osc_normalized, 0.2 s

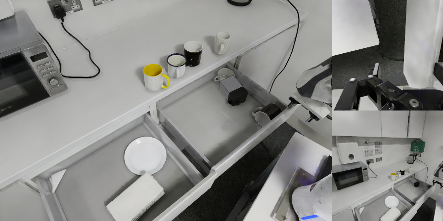R 196 -335 -71, 7 -3 -100, 97 -22 7, 88. Camera 277 491 710, 39 -46 -80, -76 -65 0

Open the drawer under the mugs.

[0.000, 0.000, 0.000, 0.000, 0.000, 0.000, -1.00]
